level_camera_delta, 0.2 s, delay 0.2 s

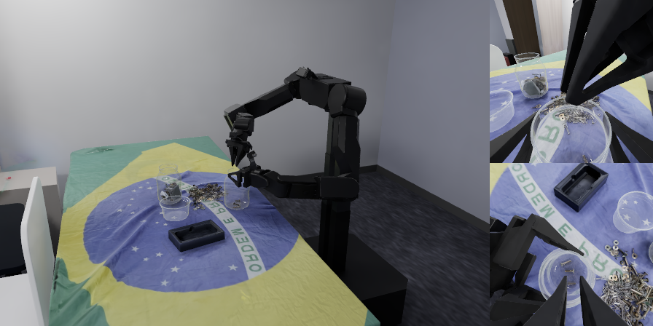R -41 608 1658, -20 79 -58, -94 0 33, 14. L -35 646 1648, -76 8 64, 64 -1 77, 73. Camera 796, 0 34 94, 100 0 0

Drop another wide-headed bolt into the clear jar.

R431489568514506494501 L500500500500500500493
